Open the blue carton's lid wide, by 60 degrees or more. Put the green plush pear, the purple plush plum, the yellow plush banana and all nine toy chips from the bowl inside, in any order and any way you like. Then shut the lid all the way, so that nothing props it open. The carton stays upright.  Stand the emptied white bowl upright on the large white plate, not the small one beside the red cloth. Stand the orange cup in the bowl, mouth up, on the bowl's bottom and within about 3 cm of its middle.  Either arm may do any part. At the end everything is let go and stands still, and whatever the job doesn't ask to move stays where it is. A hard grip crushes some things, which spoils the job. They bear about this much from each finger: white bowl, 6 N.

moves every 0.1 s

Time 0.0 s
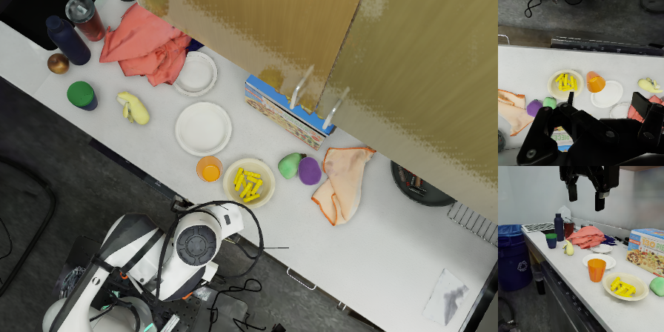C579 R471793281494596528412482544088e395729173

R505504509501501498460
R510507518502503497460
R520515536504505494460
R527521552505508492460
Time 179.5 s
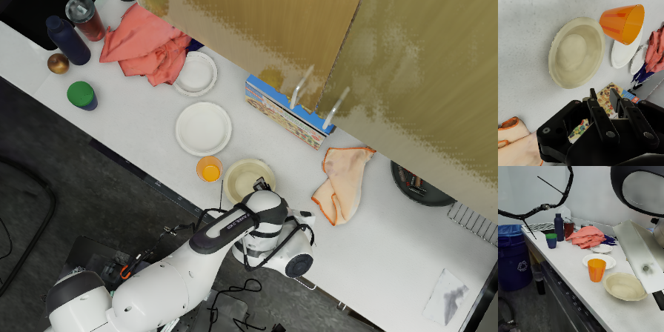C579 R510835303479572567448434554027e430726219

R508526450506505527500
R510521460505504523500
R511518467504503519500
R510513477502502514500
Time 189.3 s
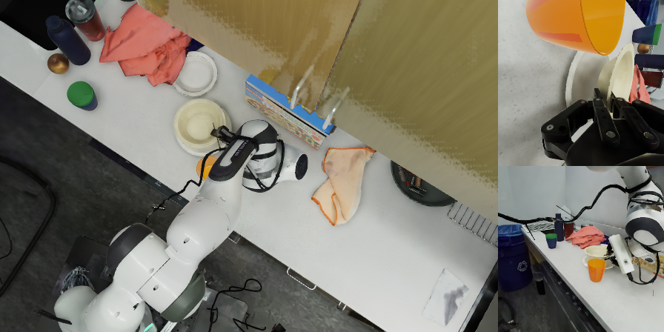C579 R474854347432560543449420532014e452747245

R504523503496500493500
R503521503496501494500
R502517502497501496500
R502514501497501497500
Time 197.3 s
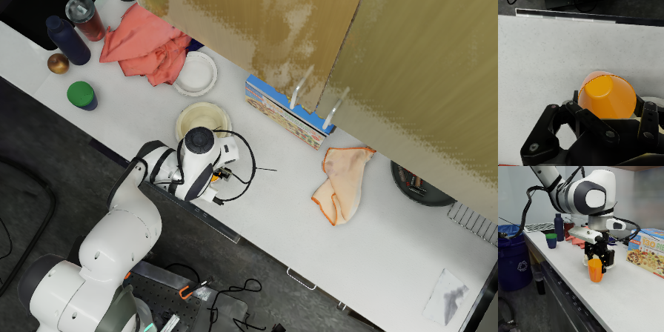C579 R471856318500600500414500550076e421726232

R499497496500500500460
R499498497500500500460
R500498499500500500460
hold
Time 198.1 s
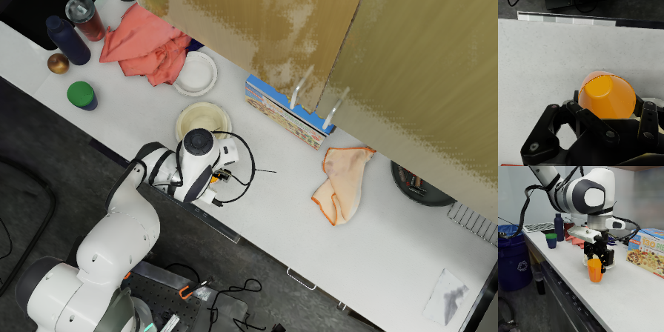C579 R471855318500600500414500551075e420726231

R499476501
R499463500
R499454500
R499459500
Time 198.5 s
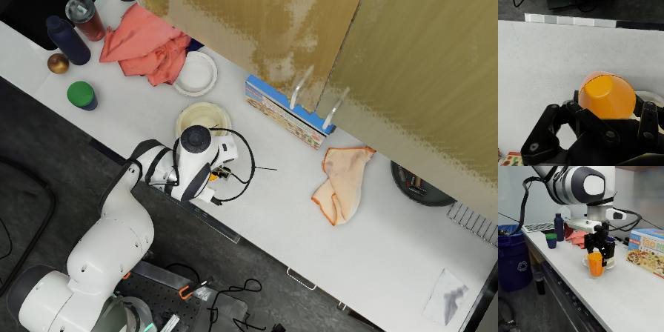C579 R471846318501600501414501551075e417724227

R498468500
R498482500
R497492500
R498498501499500503490
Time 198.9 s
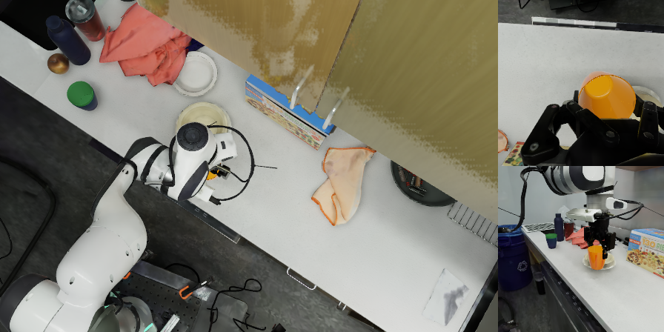C579 R471840317502600501414501551075e415723224

R498500502499500503490
R498500502499500503490
R497500502499500503490
R498500503
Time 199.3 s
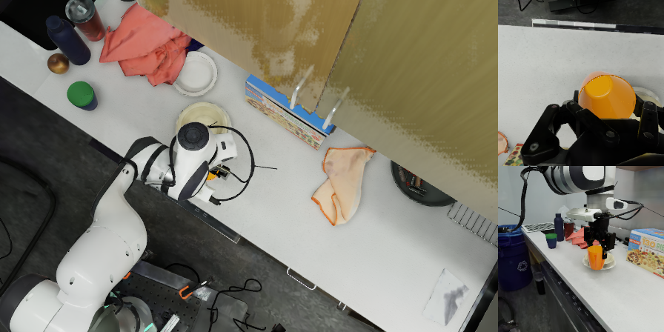C579 R471840317501600500414501551075e415723224

R499500504
R500501504
R500502503
R501503502
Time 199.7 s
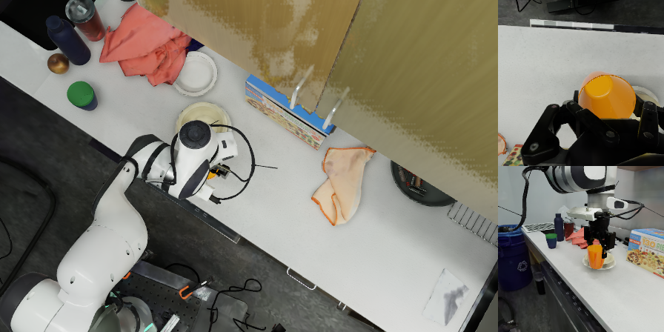C579 R471840318500600500414500551075e415723224

R501502501
hold
hold
hold
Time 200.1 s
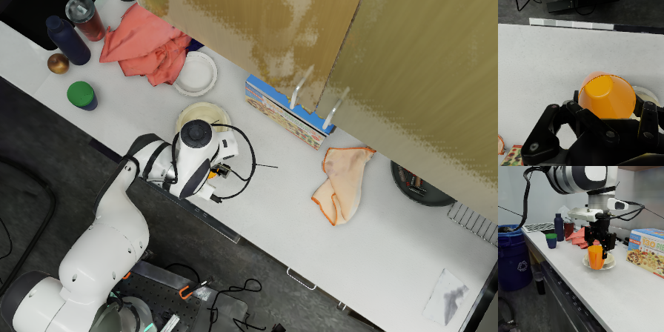C579 R471840318499600500414500551075e416724226

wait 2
R498500511500499500490
R496500523500497500490
R492501546500495500490
R488503563499493500490
R487505575499492500490
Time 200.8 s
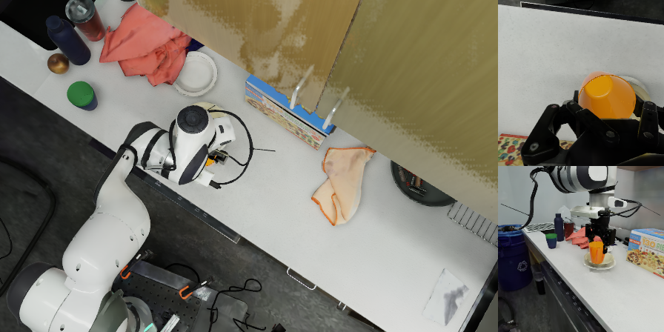C579 R468839330499600501411499545075e418726231

R489507579498492499490
R495511571498494499490
R500514561498495498490
R504520544498498498490
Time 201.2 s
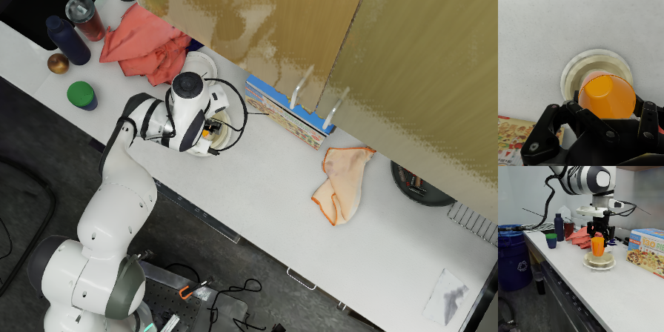C579 R464841350497600502407497537075e424732244

R506525531498499497490
R506528517498501497490
R505529509498501497490
R504525502499502497490
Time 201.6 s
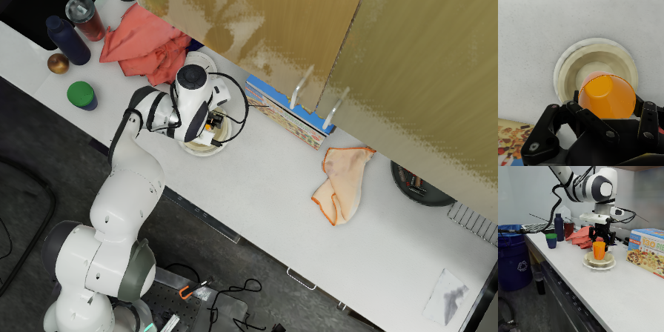C579 R464849354496600499407497536075e427737251

R503522498500502496490
R503514499501502496490
R503508499501502495490
R503504499501502495490
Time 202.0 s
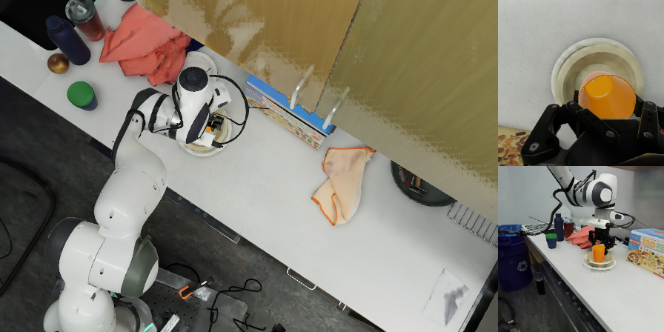C579 R464853354496600499407497536075e428738252

R503502499501502495490
R503502499501502496490
R503502499501502496490
R501502498501502497490
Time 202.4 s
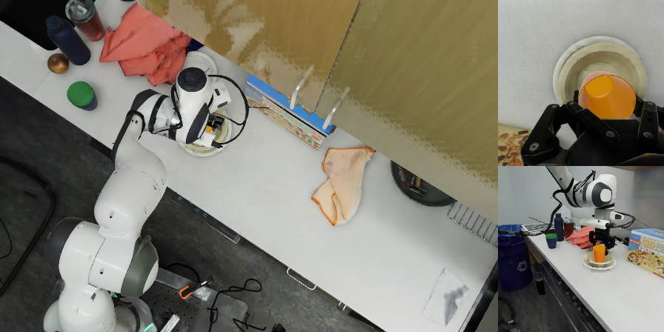C579 R465853354498600499407499537075e428738252

R500501498
R499499498
R499497498
R499497498
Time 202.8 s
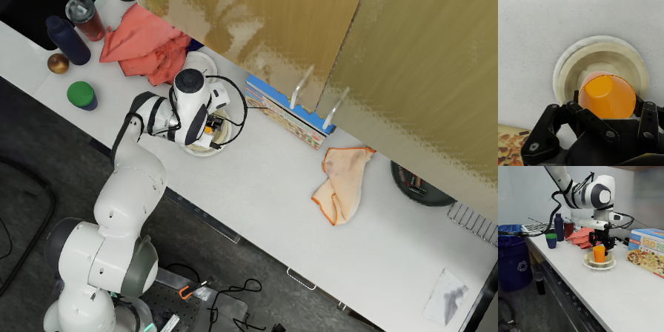C579 R465854354500600500407500538075e428738252

R500497498
R500498499
hold
hold
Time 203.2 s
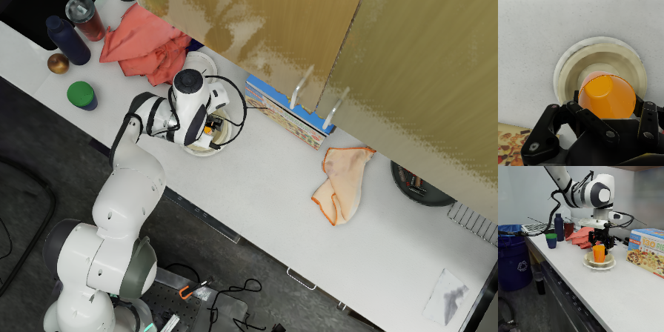C579 R465853354500600500407500537075e427737252

hold
hold
R500501500500500500514
R501501500500500500513
R501501500500500500513
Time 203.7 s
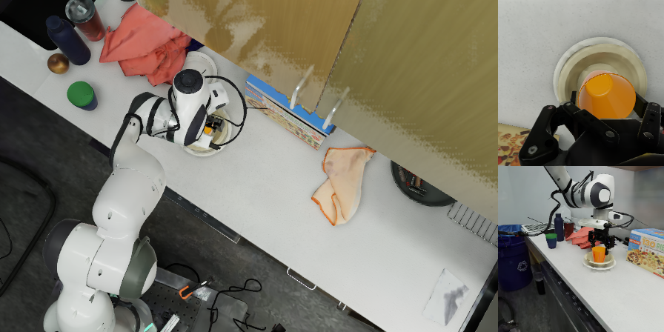C579 R465853353500600500407500538085e427737252

R501500500500500500506
R500500500
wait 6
R500490500
R500480500
R500467499
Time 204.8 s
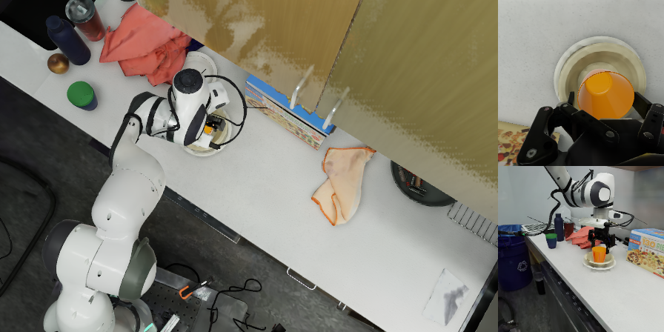C579 R465851354500600500407500538088e427737251

R498457497
R490455484502500499500
R481458472504500498500
R468463452507500496500
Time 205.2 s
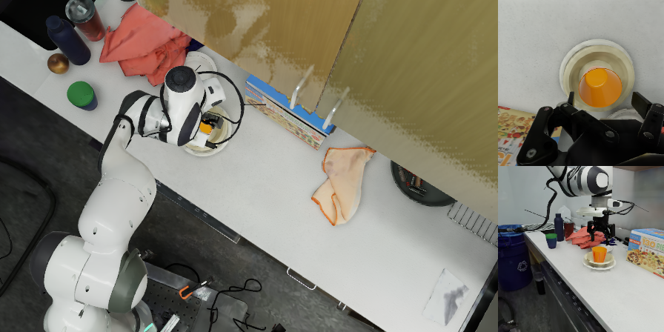C579 R464839351503600503407502537088e422731243

R458467438510500494500
R455470432512501494500
R455472430512501494500
R461475438511501495500
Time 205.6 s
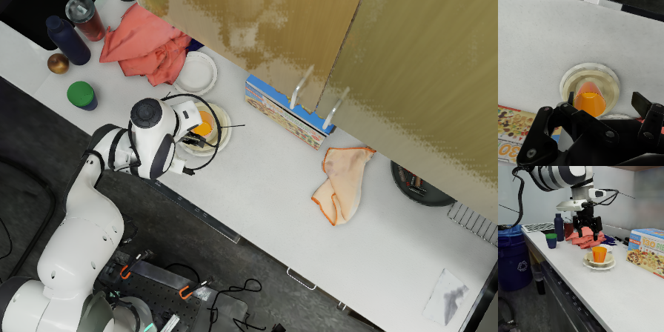C579 R453831336511599513407506536088e410723223

R466479447510501496500
R474484462509502498500
R480488474507502499500
R487492487505501501500
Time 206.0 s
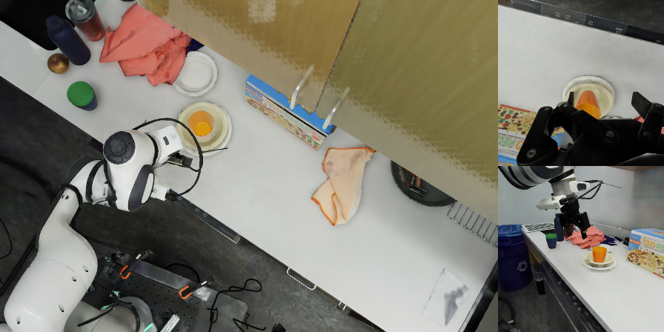C579 R446827323516597519408508537088e400721207

R490494496504501502500
R492496502503501503500
R493497504502501503500
R493497505502501503500
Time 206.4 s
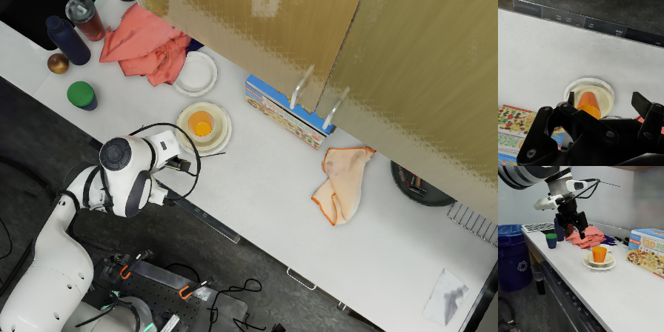C579 R446827322517597520408508538088e399721204

R493497506502500503500
R494497505502500503500
R496497504
R499497502
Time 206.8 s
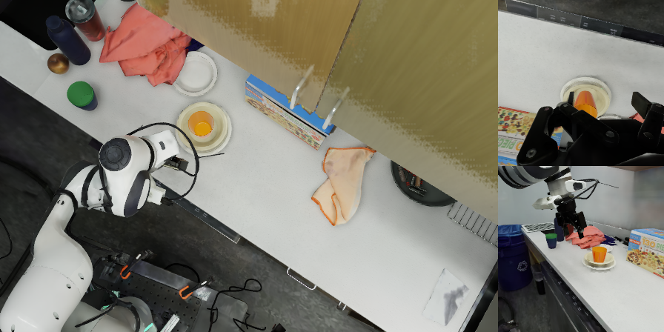C579 R444826323515597521408506539088e399721204

R501498501
R502498501
R502499501
hold
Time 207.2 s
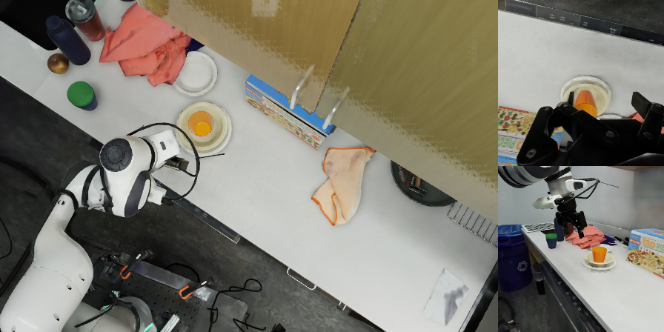C579 R444826323514597522408505539088e399721204

hold
hold
hold
hold
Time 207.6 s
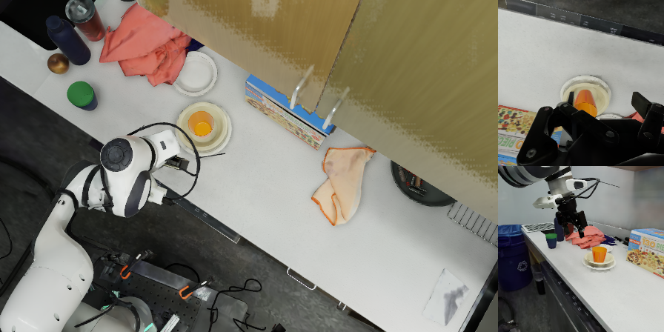C579 R444826323514597522408505538088e399721204

hold
hold
hold
hold
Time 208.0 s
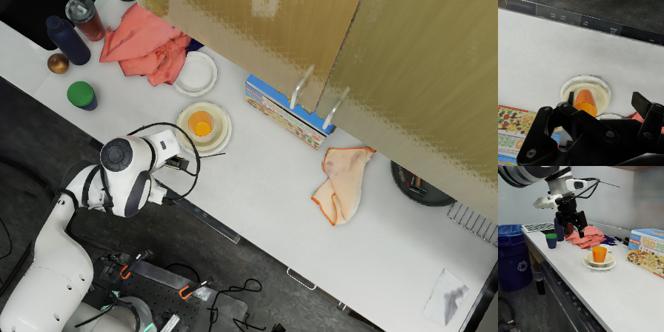C579 R444826323514597522408505538088e399721204

hold
hold
hold
hold
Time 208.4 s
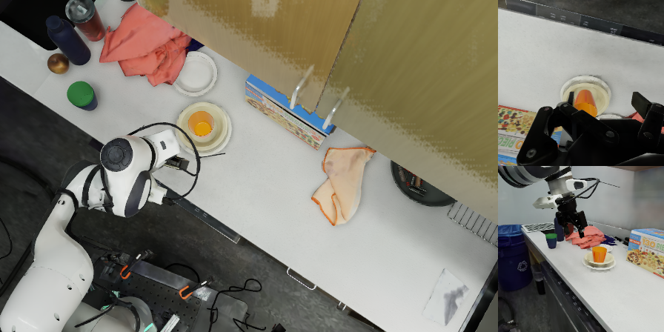C579 R444826323514597522408505538088e399721204

hold
hold
